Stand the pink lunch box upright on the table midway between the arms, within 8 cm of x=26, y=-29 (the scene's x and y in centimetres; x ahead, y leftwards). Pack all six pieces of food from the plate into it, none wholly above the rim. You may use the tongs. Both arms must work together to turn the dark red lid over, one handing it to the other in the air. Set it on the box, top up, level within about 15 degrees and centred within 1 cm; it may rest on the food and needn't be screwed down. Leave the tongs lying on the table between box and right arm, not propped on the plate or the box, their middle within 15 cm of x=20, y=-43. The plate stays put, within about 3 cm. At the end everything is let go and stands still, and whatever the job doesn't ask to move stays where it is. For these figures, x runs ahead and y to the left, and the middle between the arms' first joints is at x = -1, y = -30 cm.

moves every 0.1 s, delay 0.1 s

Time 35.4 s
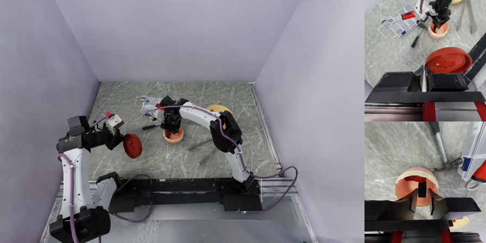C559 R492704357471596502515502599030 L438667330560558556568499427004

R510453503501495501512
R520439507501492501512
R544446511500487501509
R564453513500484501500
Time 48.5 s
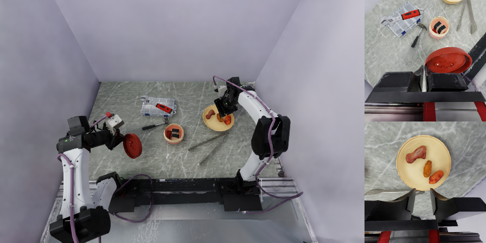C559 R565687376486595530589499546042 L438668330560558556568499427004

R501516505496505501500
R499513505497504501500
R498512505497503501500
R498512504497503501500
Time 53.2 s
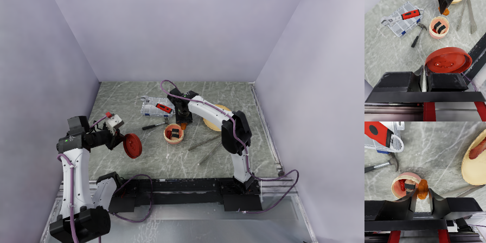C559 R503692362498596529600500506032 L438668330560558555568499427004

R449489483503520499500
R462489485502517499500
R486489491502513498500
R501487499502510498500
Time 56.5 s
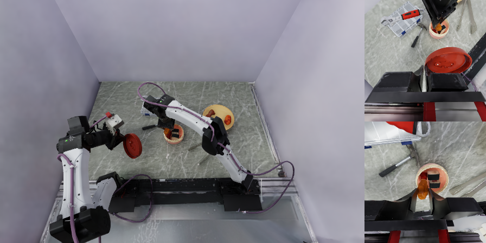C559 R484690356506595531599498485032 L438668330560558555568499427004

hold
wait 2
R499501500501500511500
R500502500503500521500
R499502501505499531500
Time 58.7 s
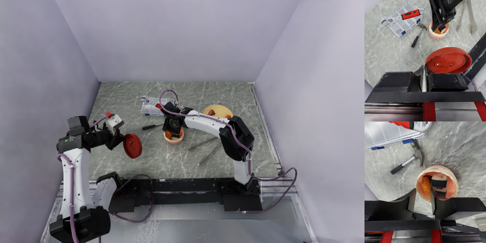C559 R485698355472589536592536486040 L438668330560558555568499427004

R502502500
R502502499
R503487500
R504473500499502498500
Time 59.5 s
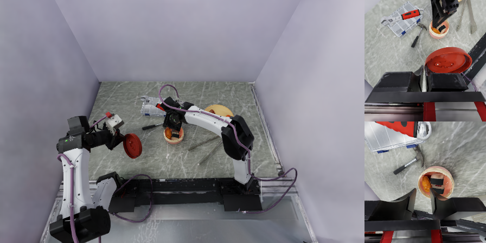C559 R488691359476590536593532482040 L438668330560558555568499427004

R587485538495525485500
R587488537495525485500
R583493536495523486500
R580499537495522487500
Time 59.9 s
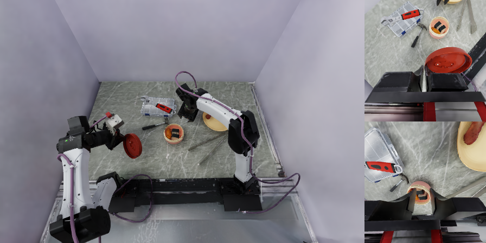C559 R514687374498594534588518457040 L438668330560558555568499427004

R579506535494521487500
R579508534493521486500
R566504528494517488500
R555500522496513489500
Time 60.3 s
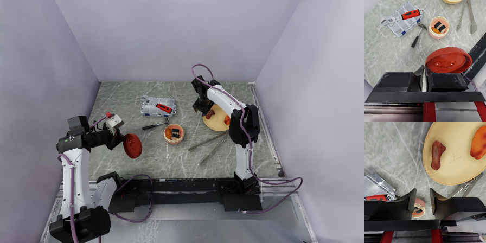C559 R534692385512596527579507439040 L438668330560558555568499427004

R534495509497508492500
R519490501499504494500
R509488498500501495500
R506487498501501496500
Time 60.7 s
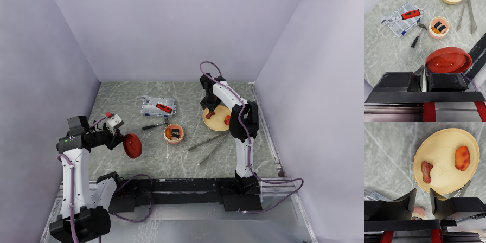C559 R544695390519596522574501433040 L438668330560558555568499427004

R505487499501501496500
R505487499501501497500
R504489500501501497500
R502493499
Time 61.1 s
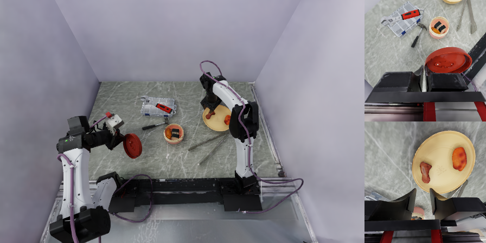C559 R545693390520595522574500432040 L438668330560558555568499427004

R501496498
R500497499
hold
R499498501
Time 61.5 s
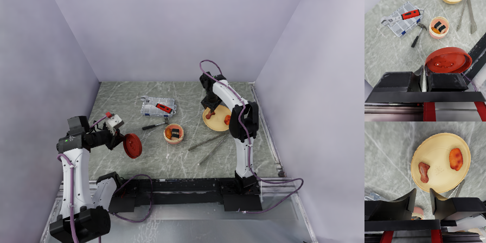C559 R546692390523595522574498433040 L438668330560558555568499427004

R499498501
R499498502
R499499502
R499499502
R499499501
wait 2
R504511504
R508523507500501501500
R511538511
R514551511
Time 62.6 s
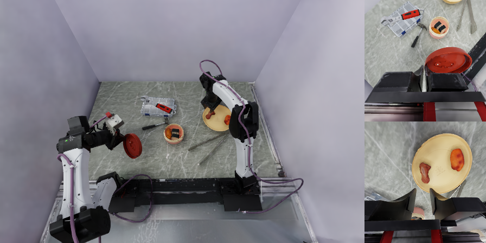C559 R546693391522595523573499432040 L438668330560558555568499427004

R514552511
R511550510
R507538506
R503527503498497500500
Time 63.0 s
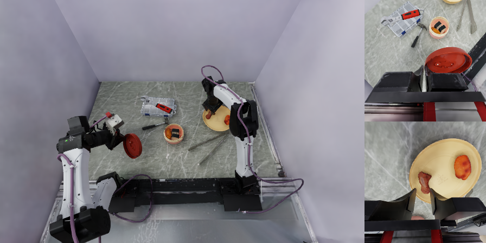C559 R549703394523595523571500430040 L438668330560558555568499427004

R502519500498497500500
R503517498497497500500
R504518496497498500495
R504518496496498500495
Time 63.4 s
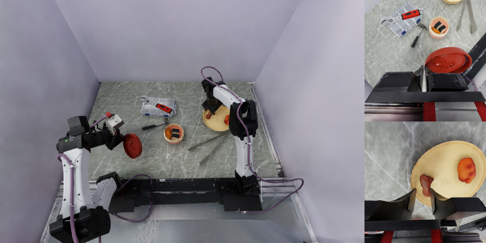C559 R549705395522594525572501431039 L438668330560558555568499427004

R503517496497498500490
R502516497497499501490
R501516498498500501490
R500516499498501501490
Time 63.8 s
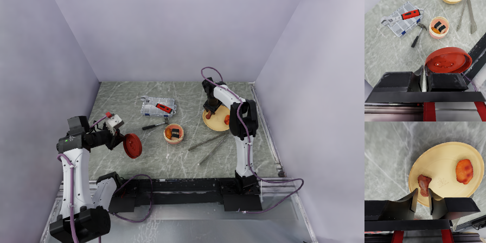C559 R550705394523595523574499432026 L438668330560558555568499427004

R499515499499501501490
R498515500499501501490
R498515500499501502490
R498515500499501502495
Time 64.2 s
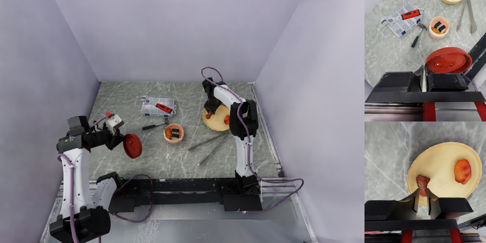C559 R551705394524594523574498432019 L438668330560558555568499427004

R497516500499501502492
R497517500499501502493
R497517500498501502495
R497518499498501502495
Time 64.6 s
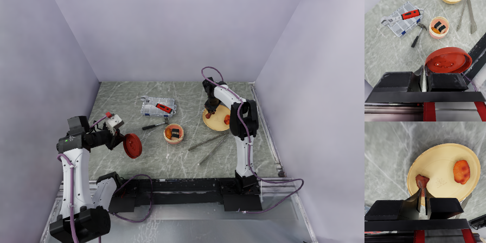C559 R551705394524594524574499432007 L438668330560558555568499427004

R496518499498500502495
R497518498498500502500
R496518498498500502500
R496518498497500502500
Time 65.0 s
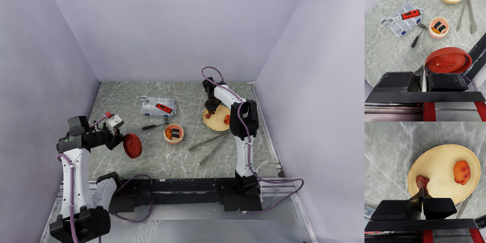C559 R551705394524594524573499432000 L438668330560558555568499427004

R496517498497500502500
R496502498498500502505
R496486497497500502500
R488467492497496502500
R480447486498492502500
R461451470498485501500
R444459453498479501500
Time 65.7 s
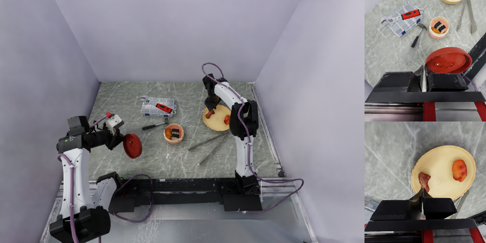C559 R549698395522594525575500434000 L438668330560558555568499427004

R430467440498475501500
R426473436499475501500
R430481439499477501500
R434488441499478501500
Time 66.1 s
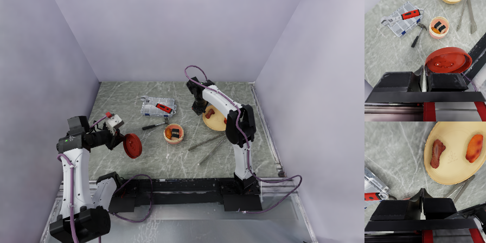C559 R527691379516595529589499454000 L438668330560558555568499427004

R437493443499480501500
R437494443499480501500
R446492452499484501500
R455492460500488502500
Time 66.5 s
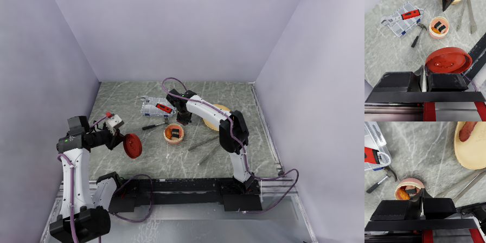C559 R506692362509595530597498478000 L438668330560558555568499427004

R474492478500494502500
R488493491
R497495499
R499495500
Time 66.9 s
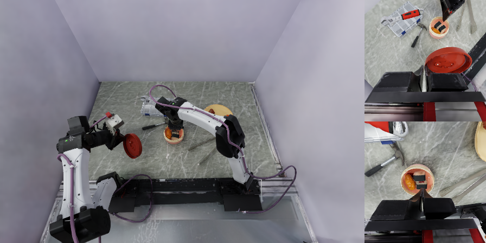C559 R497691354505595532599499488000 L438668330560558555568499427004

R499495500
R499495500
R499496500
hold
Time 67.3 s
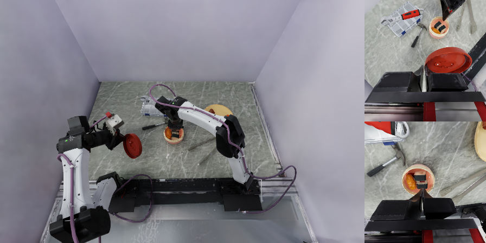C559 R496690354504595532599500487000 L438668330560558555568499427004

R502501498
R502502499
R501502500
hold
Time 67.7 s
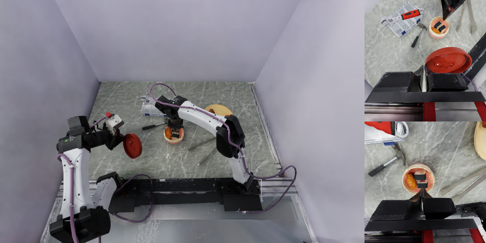C559 R496689354505595531599500486000 L438668330560558555568499427004

hold
hold
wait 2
R510499507500504500540
R520498513500507500540
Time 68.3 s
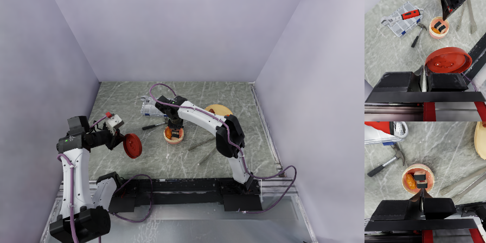C559 R496690354505595531599499486004 L438668330560558555568499427004

R538495526500514500534
R553493535500520499506
R563492539500523499500
R568491539500525499500
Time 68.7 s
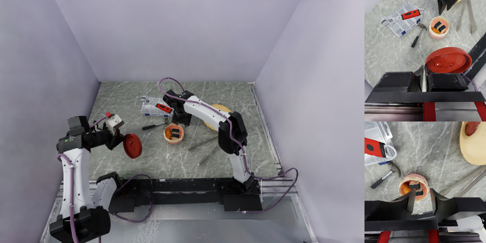C559 R509690366510595529595499468043 L438668330560558555568499427004

R567493539501523500500
R565496539501522500500
R562499540502520500500
R560503540502520500500
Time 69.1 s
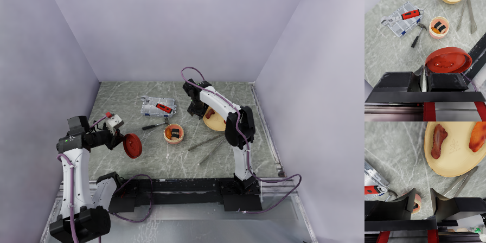C559 R528690378517595525585499448043 L438668330560558555568499427004

R548506535501516499500
R538508529501513499500
R520505516501507499500
R508500507501503499500
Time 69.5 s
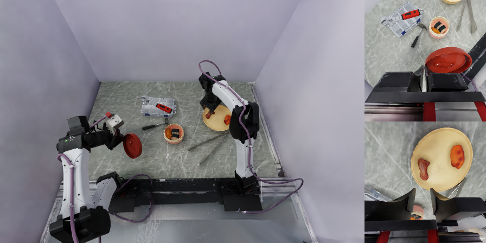C559 R545692389521595522574499432043 L438668330560558555568499427004

R500496502
R498496501
R498497501
R498497500
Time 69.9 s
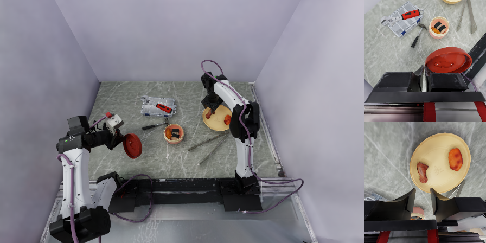C559 R547693390521595521572499431043 L438668330560558555568499427004

R498497500
R498497500
R499497501
R501497501
R502498501
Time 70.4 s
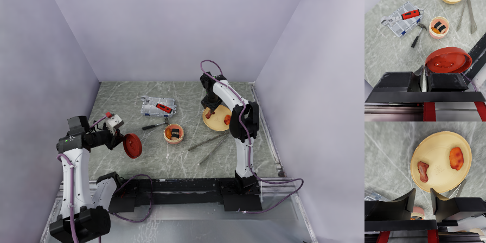C559 R546692390521595522573500432043 L438668330560558555568499427004

R502499500
hold
hold
hold
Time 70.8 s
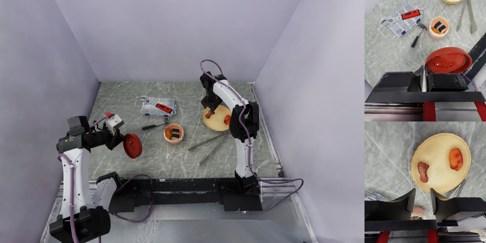C559 R546692390522595523573499431043 L438668330560558555568499427004

R504512503500498500500
R507525507500497500500
R510540510499497500500
R512552512499497500500
R513552514
R511549513
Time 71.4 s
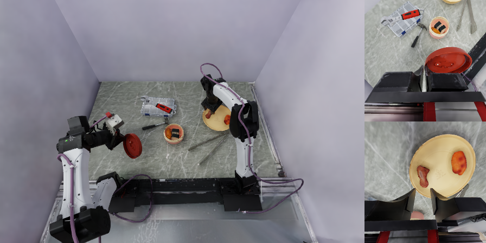C559 R548700392522595522573499432043 L438668330560558555568499427004

R506533509500497501500
R502520507501497501500
R500513503500497501500
R501511501499497501500
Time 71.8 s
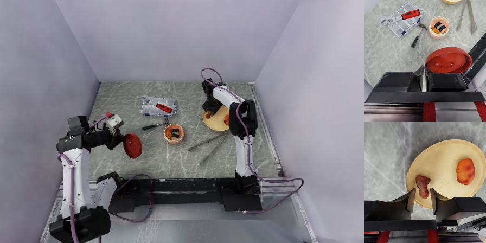C559 R550707394523595523573499432043 L438668330560558555568499427004

R501511501499497501495
R501511500499497501495
R501511500499498501490
R501510498498499501490
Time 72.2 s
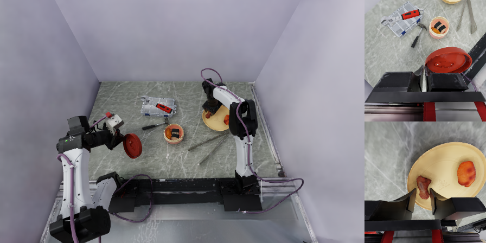C559 R550708395522594524574499433038 L438668330560558555568499427004

R499507498498499501490
R498505498499499501490
R498505498499500501495
R498505498499500501495
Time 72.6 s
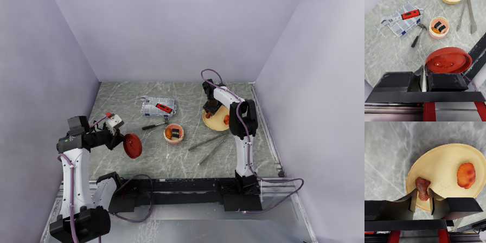C559 R551709395522595524575499434033 L438668330560558555568499427004

R498489498499500501495
R498473498499500501505
R490453492499496501500
R482434488499492501500
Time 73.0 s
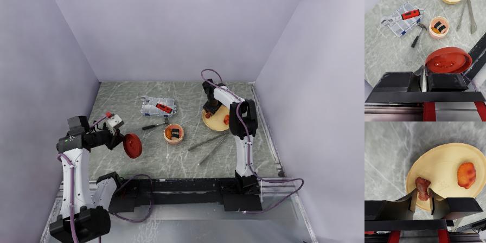C559 R550708394522595523575499434033 L438668330560558555568499427004

R462437472500485500500
R445444457501480500500
R431455442501477500500
R427461437502477500500
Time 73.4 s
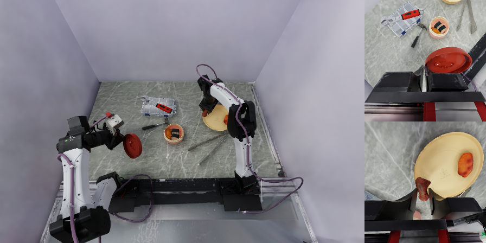C559 R536697386517595524585498447033 L438668330560558555568499427004

R431469439502479500500
R435476443502481501500
R438480445502483501500
R438482445503483501500
